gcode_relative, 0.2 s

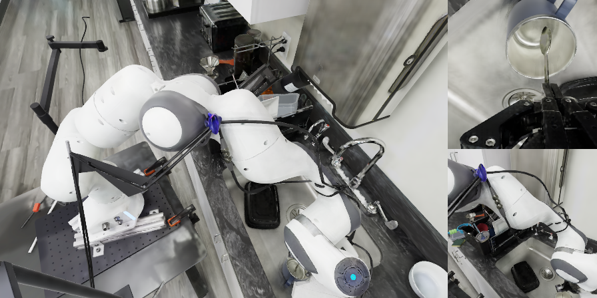R 442 -466 13, 22 25 -94, -69 72 3, 4. Camera 120 -489 841, 32 51 -80, 85 -53 0

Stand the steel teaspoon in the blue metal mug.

G91 G1 X0.3 Y-0.5 Z-11.0 A0.5 B-0.5 C-0.3 S0.0
